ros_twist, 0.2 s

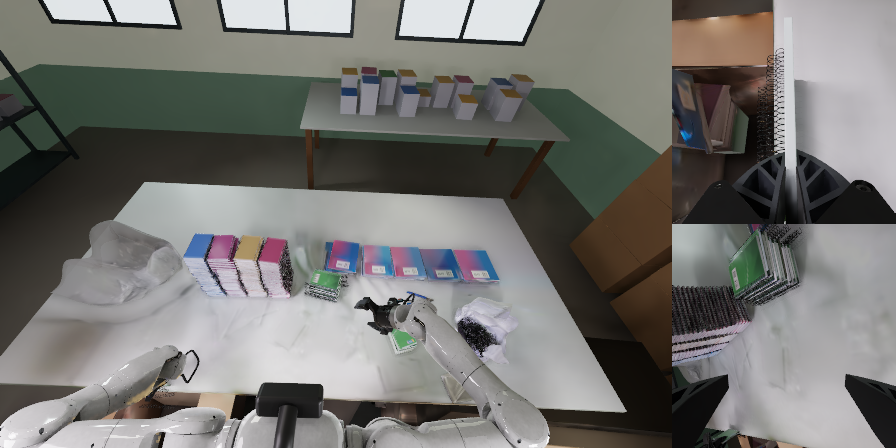R 410 -188 226, 36 61 -71, -36 -61 -71, 89. L 208 555 60, 2 49 -87, 100 -2 1, 6. Camera -57 -70 1206, 69 0 -72, 3 -100 3

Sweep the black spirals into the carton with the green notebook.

right_twist: {linear: {x: 0.000, y: 0.000, z: 0.000}, angular: {x: 0.00, y: 0.00, z: 0.00}}
right_gripper: {position: 0.090}
left_twist: {linear: {x: -0.105, y: 0.000, z: 0.012}, angular: {x: 0.01, y: 0.00, z: 0.00}}
left_gripper: {position: 0.003}
